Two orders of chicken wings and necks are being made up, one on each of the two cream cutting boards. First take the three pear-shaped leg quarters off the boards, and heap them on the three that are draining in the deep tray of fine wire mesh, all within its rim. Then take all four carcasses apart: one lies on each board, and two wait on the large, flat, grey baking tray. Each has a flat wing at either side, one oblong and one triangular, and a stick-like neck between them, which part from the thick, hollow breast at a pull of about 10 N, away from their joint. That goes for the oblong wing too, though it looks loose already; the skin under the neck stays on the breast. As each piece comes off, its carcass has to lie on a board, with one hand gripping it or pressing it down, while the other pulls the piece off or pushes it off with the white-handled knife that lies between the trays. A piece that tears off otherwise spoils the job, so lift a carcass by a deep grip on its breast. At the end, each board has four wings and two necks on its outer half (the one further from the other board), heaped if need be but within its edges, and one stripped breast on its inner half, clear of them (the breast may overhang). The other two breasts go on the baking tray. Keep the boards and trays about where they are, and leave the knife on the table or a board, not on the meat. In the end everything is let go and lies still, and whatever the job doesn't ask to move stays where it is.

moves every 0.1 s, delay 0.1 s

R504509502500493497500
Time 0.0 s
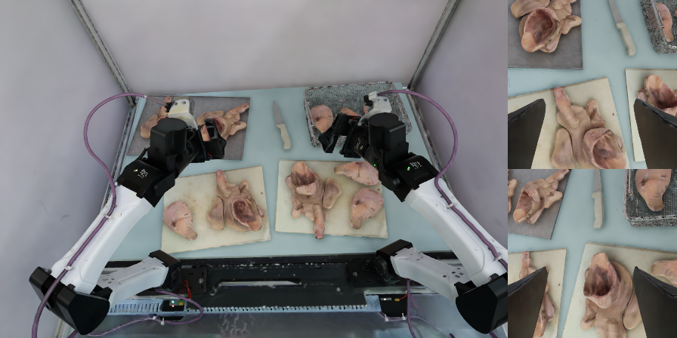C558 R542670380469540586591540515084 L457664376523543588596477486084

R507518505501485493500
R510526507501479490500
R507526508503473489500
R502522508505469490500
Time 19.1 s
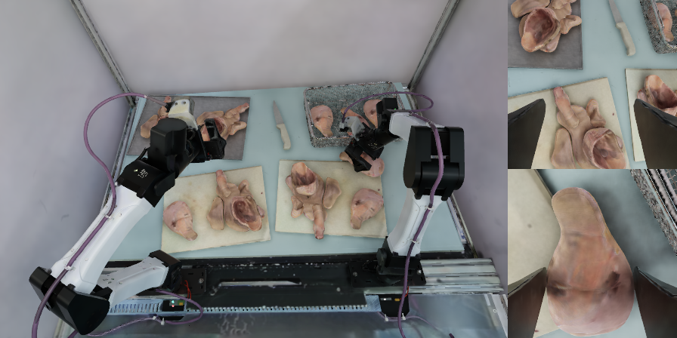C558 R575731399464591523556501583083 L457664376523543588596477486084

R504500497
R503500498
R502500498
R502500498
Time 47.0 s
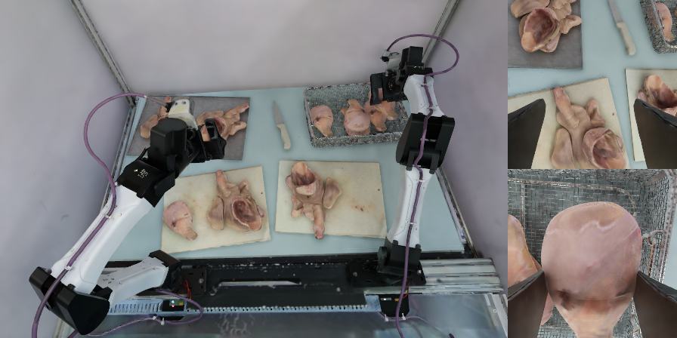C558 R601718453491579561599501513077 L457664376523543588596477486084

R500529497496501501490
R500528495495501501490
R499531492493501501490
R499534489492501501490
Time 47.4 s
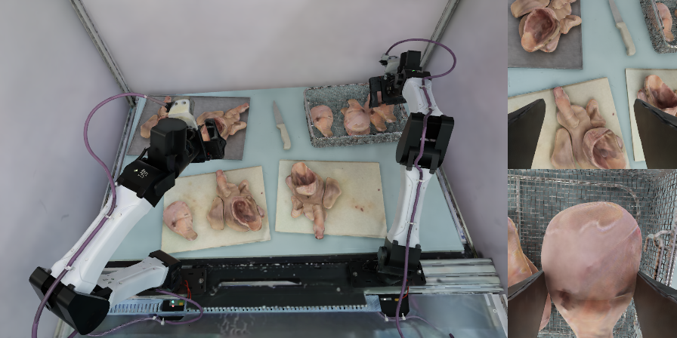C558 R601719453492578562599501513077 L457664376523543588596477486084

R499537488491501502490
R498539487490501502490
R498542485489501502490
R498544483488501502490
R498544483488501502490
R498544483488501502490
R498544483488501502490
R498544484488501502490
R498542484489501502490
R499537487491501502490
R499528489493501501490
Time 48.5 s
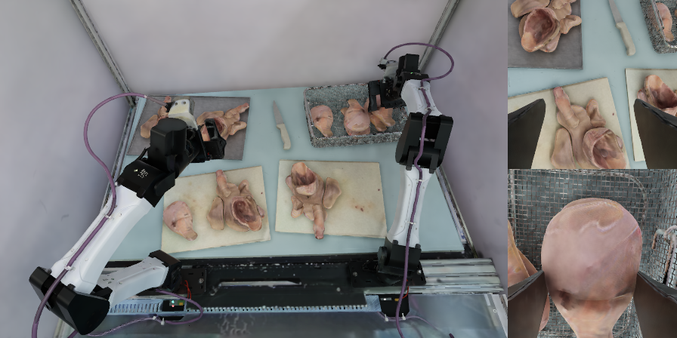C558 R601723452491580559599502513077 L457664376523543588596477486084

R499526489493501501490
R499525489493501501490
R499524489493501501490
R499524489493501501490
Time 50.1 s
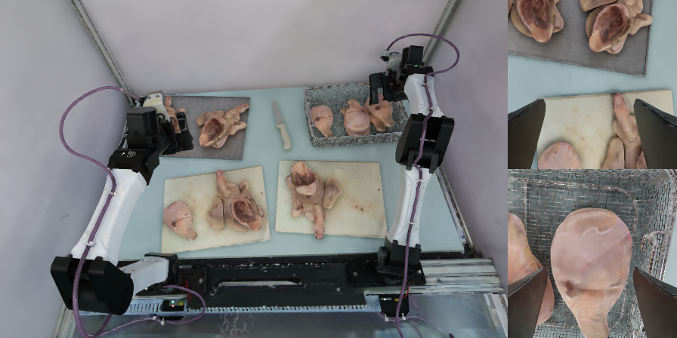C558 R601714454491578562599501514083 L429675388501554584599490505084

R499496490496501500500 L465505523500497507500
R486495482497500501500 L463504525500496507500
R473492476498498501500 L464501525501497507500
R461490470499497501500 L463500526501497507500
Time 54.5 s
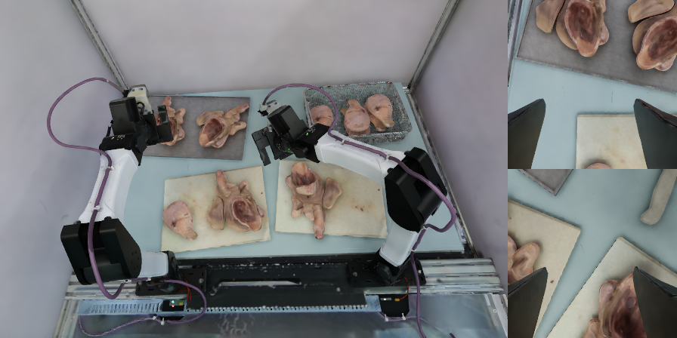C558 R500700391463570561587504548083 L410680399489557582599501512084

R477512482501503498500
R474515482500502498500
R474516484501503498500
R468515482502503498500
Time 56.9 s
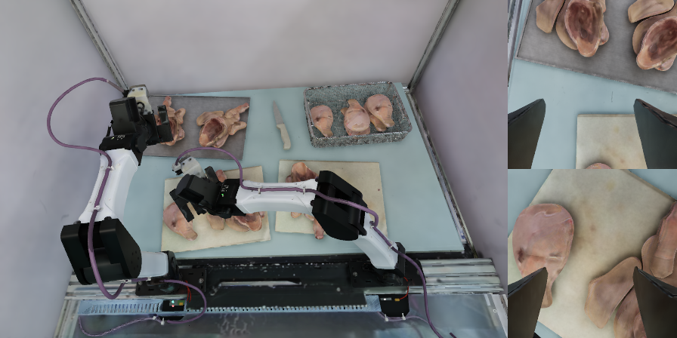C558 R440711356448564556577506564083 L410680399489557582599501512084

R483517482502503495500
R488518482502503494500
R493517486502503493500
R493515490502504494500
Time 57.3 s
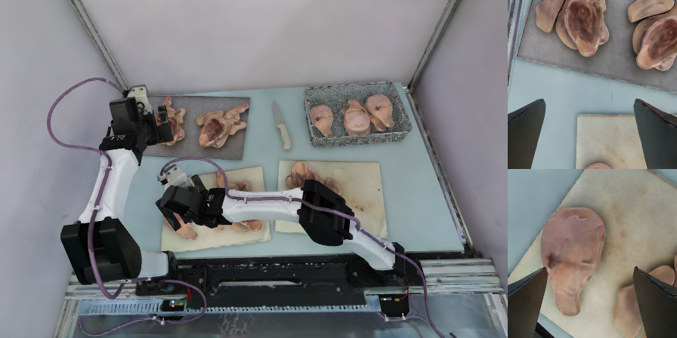C558 R432713351446564555575506566083 L410680399489557581599501512084

R495515490502504494500
R498516490502504494500
R501516491502504494500
R502515492502504494500
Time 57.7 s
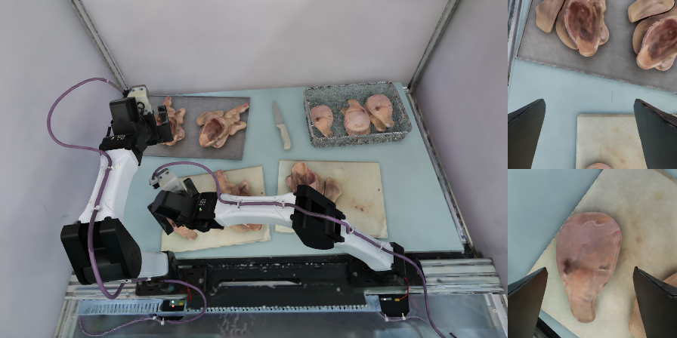C558 R427713348446563555574506566083 L410680399489557581599501512084

R501514493502504494500
R501514493502503494500
R501514492502503494500
R505515493502503494500
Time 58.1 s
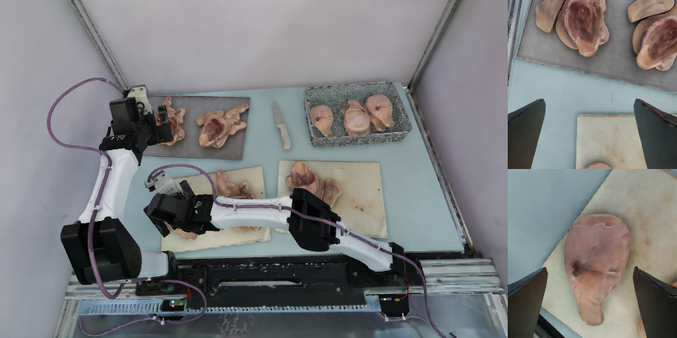C558 R424714347445563555574506567083 L410680399489557581599501512084

R507514494502504494500
R509514496502504494500
R509513497502504494500
R509513498502504494500
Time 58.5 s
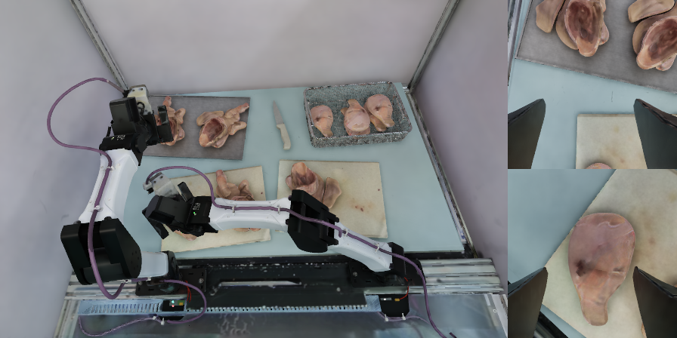C558 R424714346445563555574506567083 L410680399489557581599501512084

R509513497502504494500
R507512497502504495500
R505508498502503496500
R503503500
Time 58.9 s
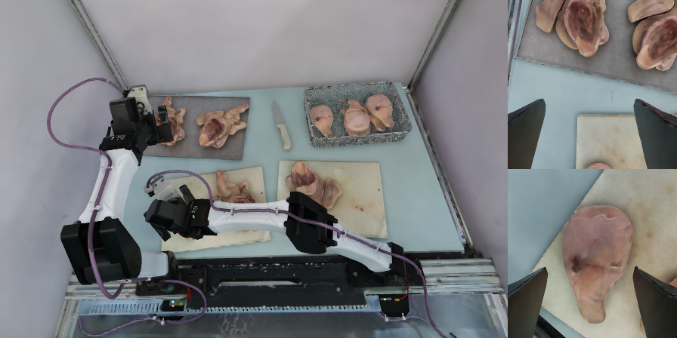C558 R425717345449565557575502566083 L410680399489557581599501512084

R501498502
R500496503
R499496502
R499497502
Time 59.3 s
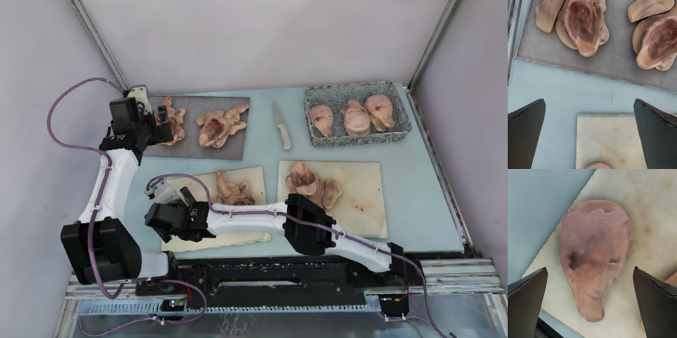C558 R426718345451565558576500564083 L410680399489557581599501512084

R499498501
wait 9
R501511498
R502522496
R503533495499501501500
R504535496
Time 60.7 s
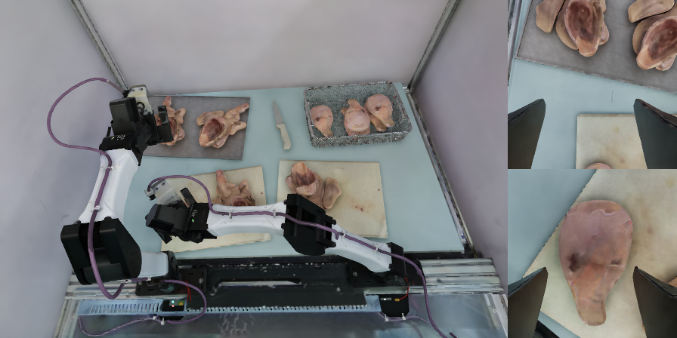C558 R426721345451565558577500564083 L410680399489557581599501512084

R500521496
R496513498
R497511499
R496512504
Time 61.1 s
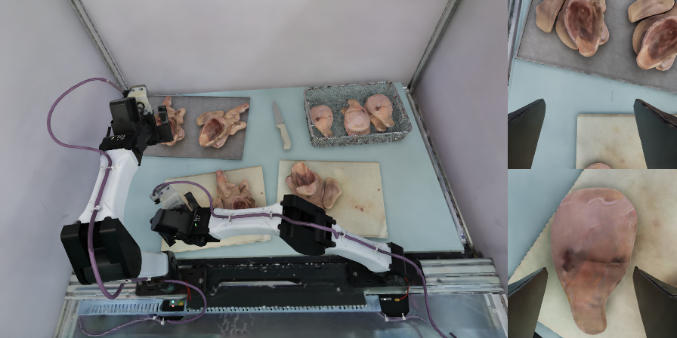C558 R426725345451564559577501564083 L410680399489557581599501512084

R495514507
R494515509
R494513508
R495511507
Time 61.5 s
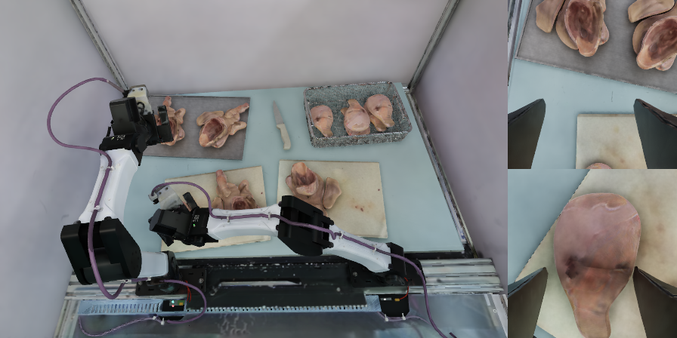C558 R425726345451564559577501563083 L410680399489557581599501512084

R494512509
R493514510
R492515512
R491514511
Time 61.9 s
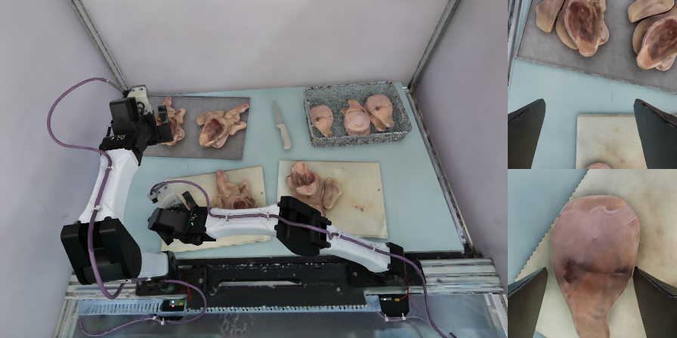C558 R425727347452565560578500563083 L410680399489557581599501512084

R493513508
R496509504
R497507502
R497506501
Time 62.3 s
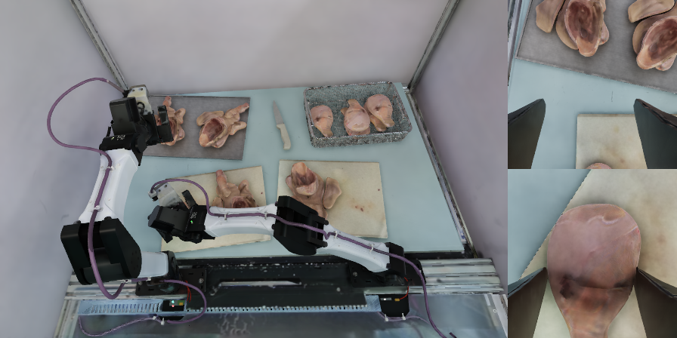C558 R423729349452564559578501563083 L410680399489557581599501512084

R497506502
R497506502
R497506502
R497505501
R498504500
R499502498
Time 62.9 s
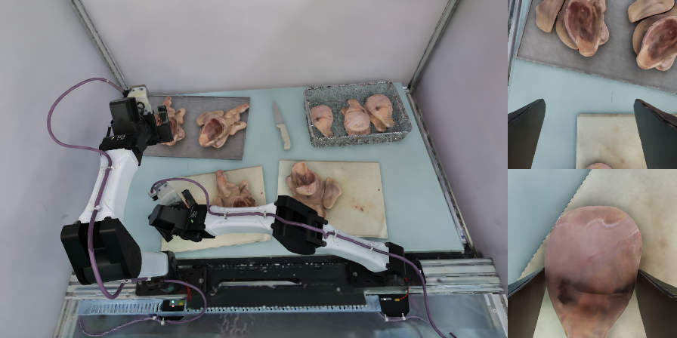C558 R423731350451565559577501564083 L410680399489557581599501512084

R499500498
R499500498
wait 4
R500500499500500500469
R500500499500500500469
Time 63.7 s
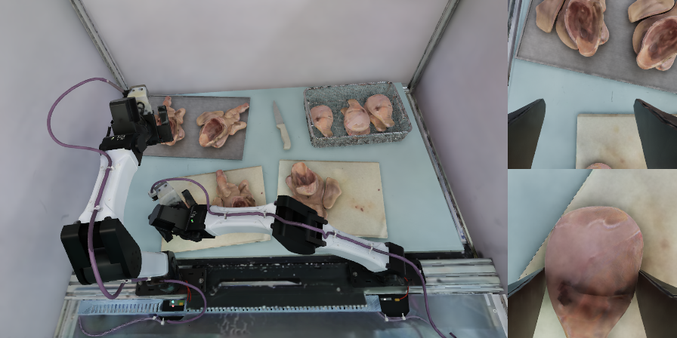C558 R423731350451565558577501564079 L410680399489557581599501512084

R499500499500500500475
R500500499500500500477
R500500500500500500477
R500500500500501500477
R495487502502501504490
R490474505503502508490
R485462507504502512490
R480449509506503516490
R480450509506503516490
R481450509506503516490
R481451509506503516490
R481451509506503516490
R481451509506503516490
R482451509506503515490
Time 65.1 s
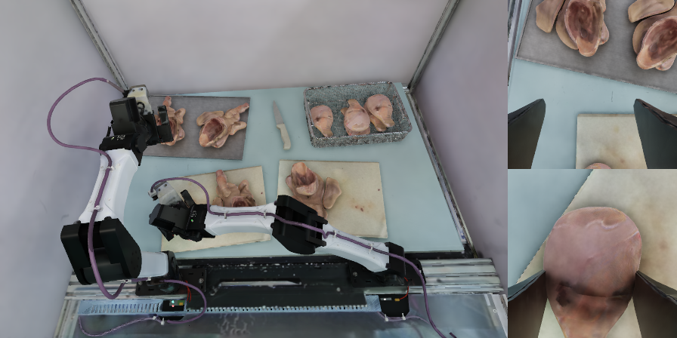C558 R423730350451564559577501564076 L410680399489557581599501512084

R483453509505503515490
R487457508505503512490
R491460507504503510490
R494464506504503508490
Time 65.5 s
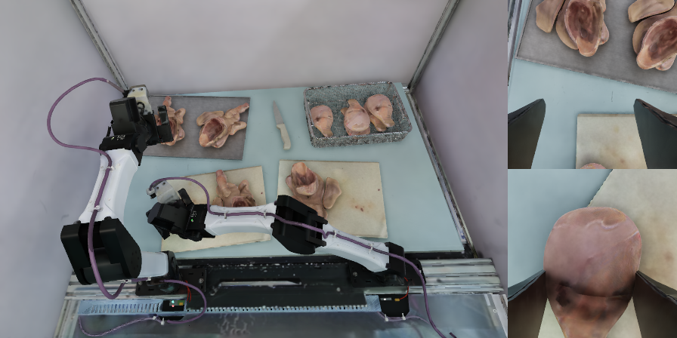C558 R419727351447560560577505563076 L410680399489557581599501512084

R496469504503502506490
R498475503502501504490
R498483501501501503490
R499494499
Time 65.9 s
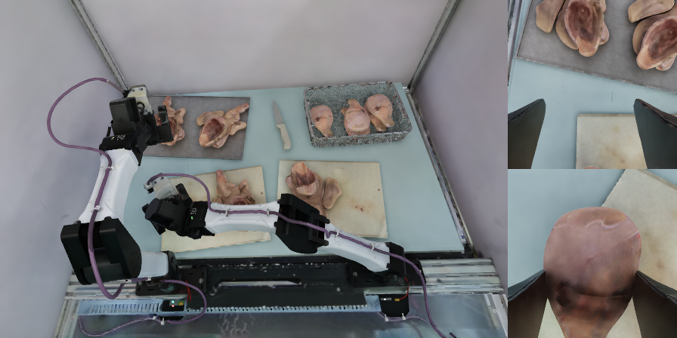C558 R418719352445555563578508562076 L410680399489557581599501512084

R501505499
R502513498499499497490
R503514497498499497490
R503514497498499497490
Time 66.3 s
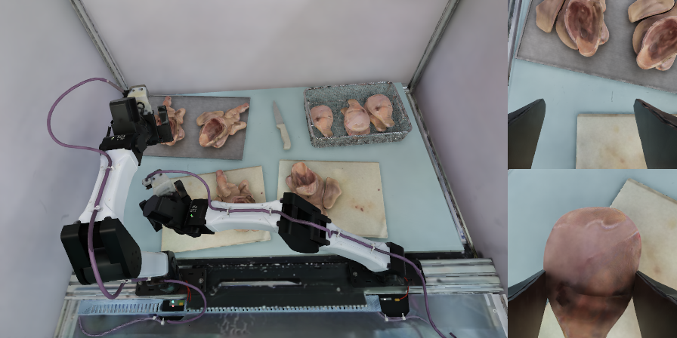C558 R417716353444552564578509561076 L410680399489557581599501512084

R508512501498499497490
R513510505498500497490
R523505512498501496490
R529495517498501498490
R533482525499502500490
R534472533499503503490
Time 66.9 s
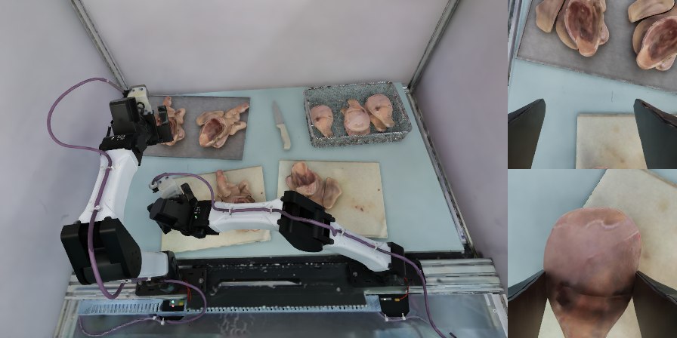C558 R426720354449558563580505560076 L410680399489557581599501512084

R529471533500503504490
R529476531500502503490
R531484527499501501490
R530494520
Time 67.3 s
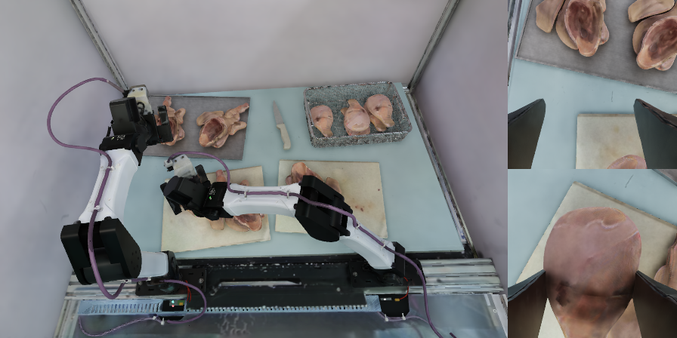C558 R435709365450554568583508555076 L410680399489557581599501512084

R533497521498499497490
R534496523498499497490
R531495522498499498490
R533492524498500498490
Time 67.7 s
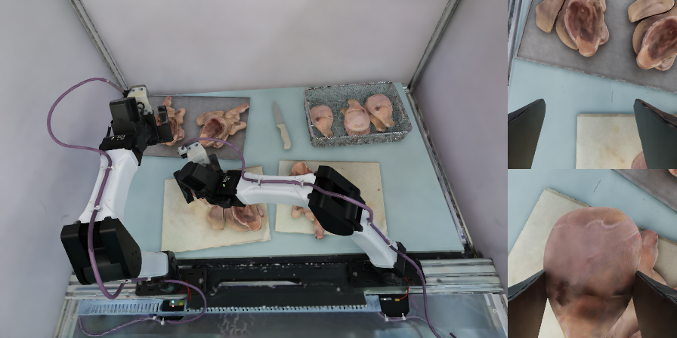C558 R445707372454556568585507552076 L410680399489557581599501512084

R533490524
R531493521498499498490
R534495521498499497490
R535497521497499497490
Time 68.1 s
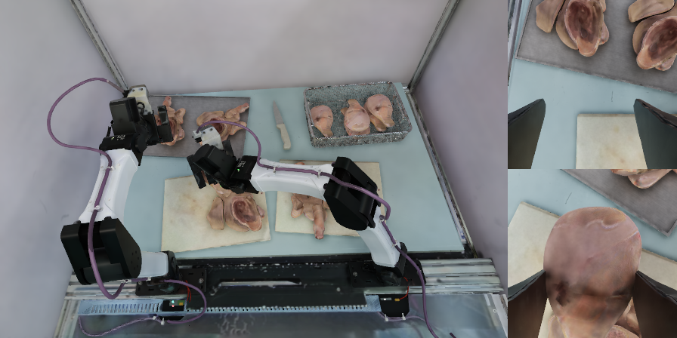C558 R455700380456555571587508548076 L410680399489557581599501512084

R534501519497499496490
R535502520496499495490
R537502520496499495490
R535504517495498495490
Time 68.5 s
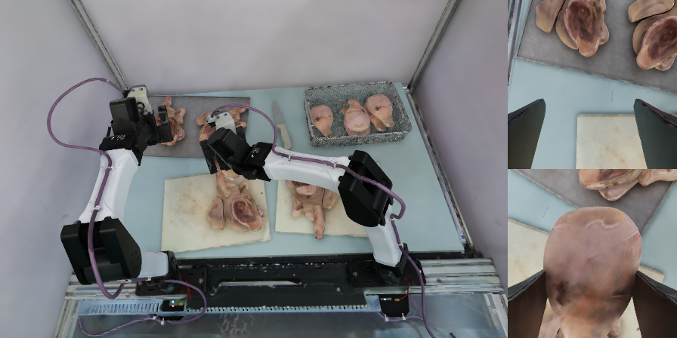C558 R463695387458555573589508545076 L410680399489557581599501512084

R537505517495498494490
R538505518495498494490
R534507515495498494490
R536509516495498494490
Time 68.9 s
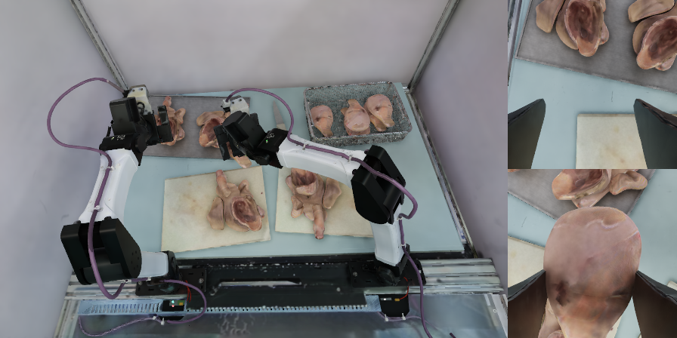C558 R475690396462555574591508541076 L410680399489557581599501512084

R537510517494498494490
R536512517494497495490
R538513518494498495490
R539514519494498495490
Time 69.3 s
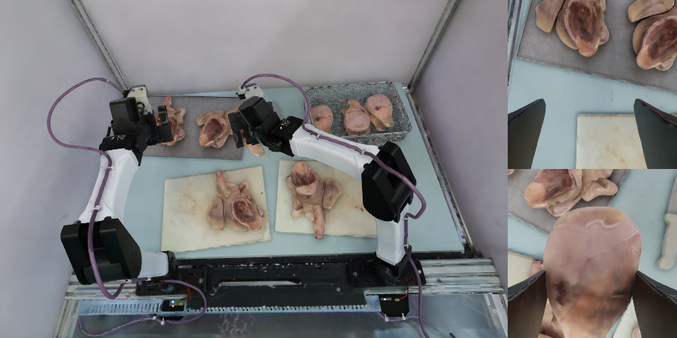C558 R486688404466556575593506537076 L410680399489557581599501512084

R539515519494497495490
R528516512494496496490
R528517512494496496490
R528517513494496496490
